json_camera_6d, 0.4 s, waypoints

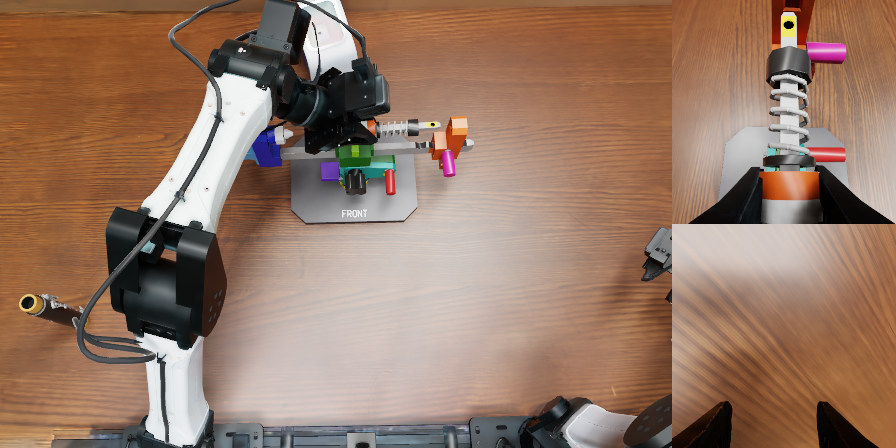R 506 89 821, 11 7 99, 58 -82 0, 43. L 45 -132 799, 75 19 63, 3 95 -32, 25. Camera 896, 0 -31 -95
{"right": {"position": [0.506, 0.089, 0.821], "rotation": [-0.808, -0.574, 0.129, 0.579, -0.815, -0.004], "gripper": 0.043}, "left": {"position": [0.045, -0.132, 0.799], "rotation": [0.659, -0.261, -0.705, 0.033, 0.947, -0.320], "gripper": 0.025}}

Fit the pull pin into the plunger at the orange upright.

{"right": {"position": [0.535, 0.136, 0.814], "rotation": [-0.697, -0.712, 0.083, 0.717, -0.694, 0.064], "gripper": 0.044}, "left": {"position": [0.045, -0.132, 0.799], "rotation": [0.659, -0.262, -0.705, 0.033, 0.946, -0.321], "gripper": 0.000}}
